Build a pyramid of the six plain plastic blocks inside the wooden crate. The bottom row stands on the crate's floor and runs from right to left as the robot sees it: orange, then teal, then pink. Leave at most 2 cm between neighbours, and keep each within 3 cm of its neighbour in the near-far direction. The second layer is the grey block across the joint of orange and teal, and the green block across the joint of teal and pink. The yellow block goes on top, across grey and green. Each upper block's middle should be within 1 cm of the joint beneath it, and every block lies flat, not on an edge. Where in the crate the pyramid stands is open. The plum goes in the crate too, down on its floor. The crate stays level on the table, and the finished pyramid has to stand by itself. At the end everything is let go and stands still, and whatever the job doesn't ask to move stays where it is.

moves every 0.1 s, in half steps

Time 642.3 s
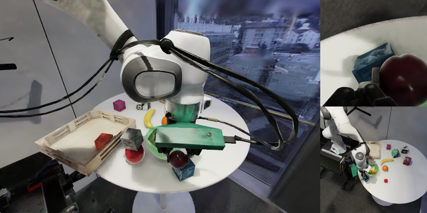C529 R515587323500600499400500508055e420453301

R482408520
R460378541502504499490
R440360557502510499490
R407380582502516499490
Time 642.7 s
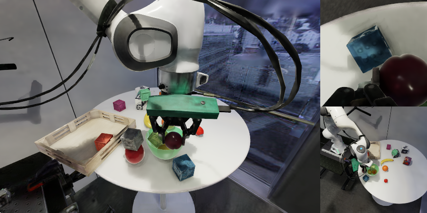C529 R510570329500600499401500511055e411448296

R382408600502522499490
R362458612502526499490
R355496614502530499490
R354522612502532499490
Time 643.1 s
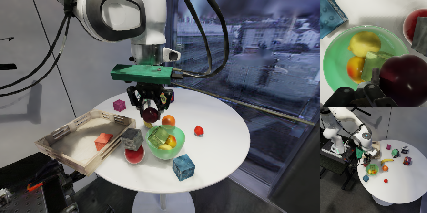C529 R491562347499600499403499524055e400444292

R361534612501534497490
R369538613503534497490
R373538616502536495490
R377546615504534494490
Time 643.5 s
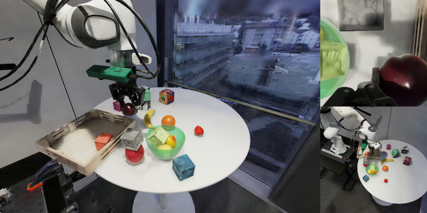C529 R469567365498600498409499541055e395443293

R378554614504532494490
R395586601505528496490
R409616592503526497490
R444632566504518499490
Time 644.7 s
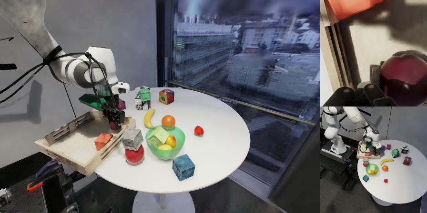C529 R447599382499600498417501556055e403451314

R511518517
R511514517
R510512515
R510512515
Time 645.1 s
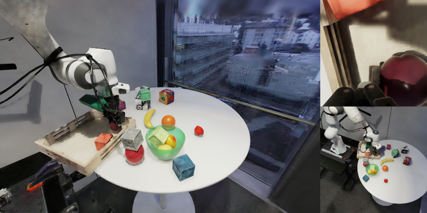C529 R448600382499600498417501556055e404451314

R508512516
R507512512
R505508509
R502504506
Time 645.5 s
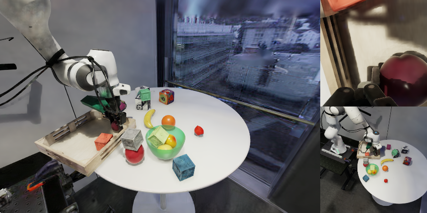C529 R449601384500600499417500556055e405452316

hold
hold
hold
hold
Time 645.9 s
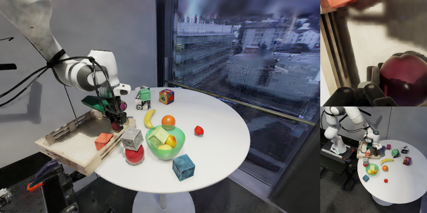C529 R449601384500600499417500556055e405453316

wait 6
R499502498
R499506498
R499506498500500500533
R499506498500500500533
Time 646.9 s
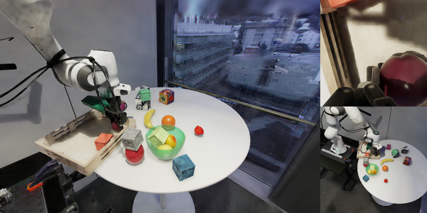C529 R449601384500600500417500556058e405453316

R499506498500500500533
R499506498500500500526
R499486498500500500517
R499466498500500500509
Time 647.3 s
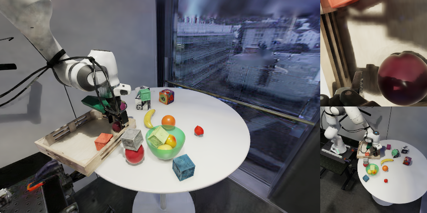C529 R449601384500600500417500556087e405452315

R502420495
R505376492
R530344465498486501500
R552328444498474501500
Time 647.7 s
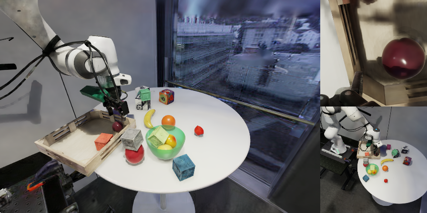C529 R452587384501600500416501555088e401448308

R585354414499458503500
R609384393499450503500
R624428381499442503500
R627458382498436505500
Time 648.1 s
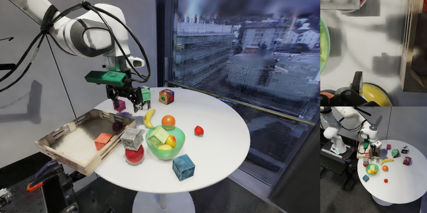C529 R470571368503600501406502533088e396444296

R627476388498432505500
R627480395498430505500
R633482399498430507500
R637484399498430507500
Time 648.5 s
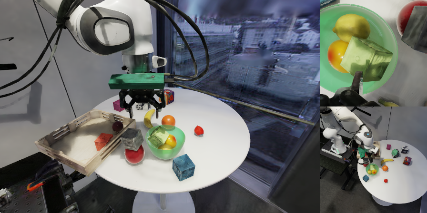C529 R490567349503600499400503500088e401444293

R641492402498432507500
R644498405501436508500
R635530415503446507500
R628560424504452509500
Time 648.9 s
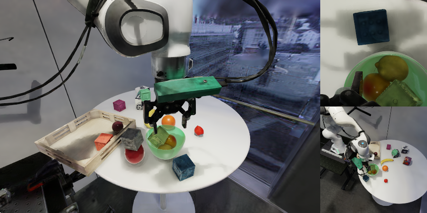C529 R511568330503600498404503471088e410447295

R592588455504468509500
R562604483503480507500
R538592509504488505500
R522574524505492502500
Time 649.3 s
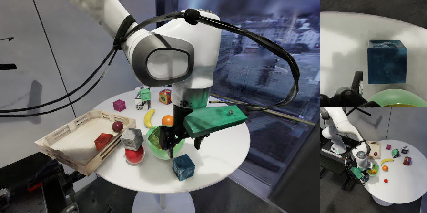C529 R519582323500600497407499462088e422453299

R516540526506494500500
R514516525508496499500
R512500521508498499500
R511494519509498501500
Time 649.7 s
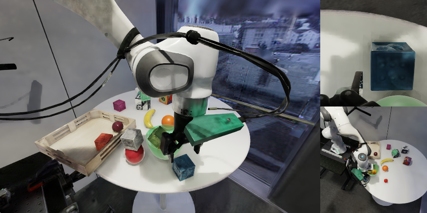C529 R520586324500600497408499461088e424456301

R509494518509498501500
R509496518507498502500
R505498513
R504500509
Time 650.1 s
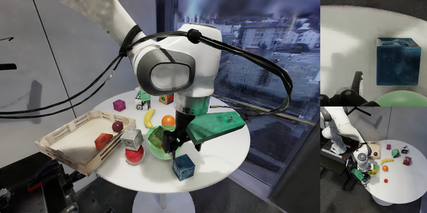C529 R521585326500600500408500461088e425456301

R500502504
hold
hold
R496498500
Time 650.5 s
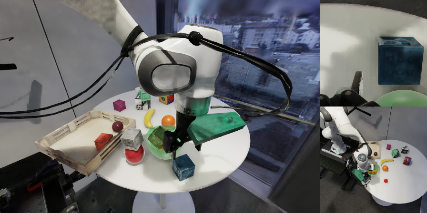C529 R521586326500600500408500460088e425456301

hold
hold
hold
hold
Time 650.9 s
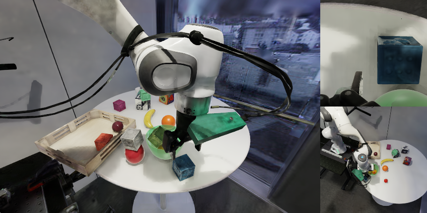C529 R521585326499600500408499460088e425456301

R498518501
R498536501499498498500
R498562501
R502582499
R504582499
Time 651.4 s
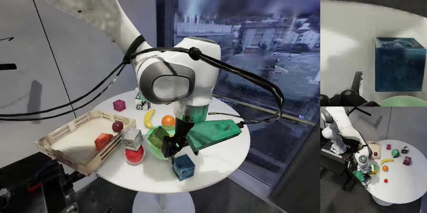C529 R520593327498600499408498460088e428459303

R506574498
R506554498
R507538497
R508522499502500495460
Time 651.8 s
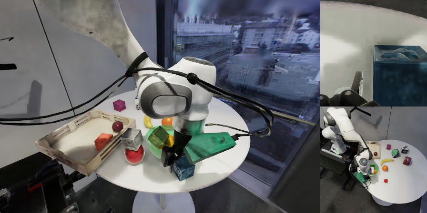C529 R520601326498600499409497460086e432462305

R510512498502500495460
R511506500502500495460
R511504500502498495460
R511502500502498495460
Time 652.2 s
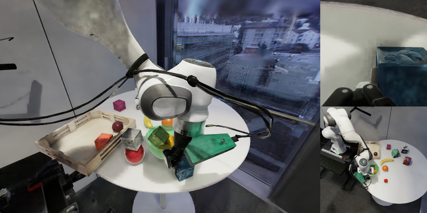C529 R520602326498600499409498459052e432463305

R508502499502500495460
R508492499500500496460
R510480498500500496460
R510482498500500496460
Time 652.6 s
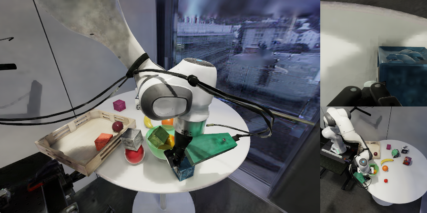C529 R521601326499600500409499459045e432463305

R507484497501500497460
R503486497
R499488496
R497488499
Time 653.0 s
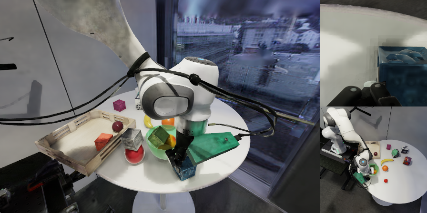C529 R522600326499600500409499460045e433462305

R497488499
R496490500
R496492500
R495494498
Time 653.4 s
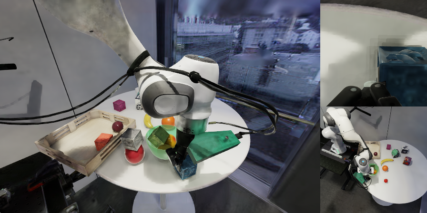C529 R522599327500600500409500460045e432462304

R492498496
R492500495
R492502496
R495500498
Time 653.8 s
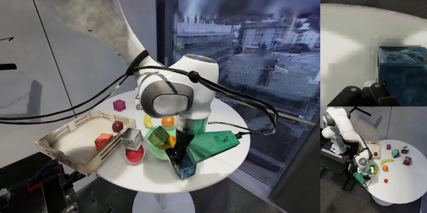C529 R522599326500600500409500460045e432462304

R497500499
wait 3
R499484498
R499466498
R499436498
